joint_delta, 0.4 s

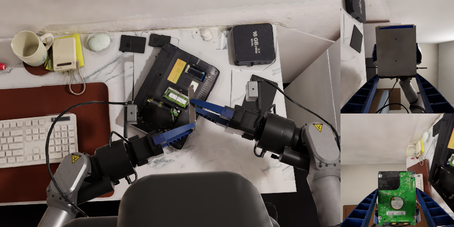R joints -1 -28 11 -78 51 -65 61, 322 -78 190, 41 91 -2, 0 -2 -100, 73. L joints 6 18 -26 -92 -62 -49 -63, 266 -61 190, 34 -94 2, 0 2 100, 70. Camera 117 -7 1188, 19 -1 -98, -5 -100 0

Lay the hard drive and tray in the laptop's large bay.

R500500500500500500500526 L499501501500499500499485
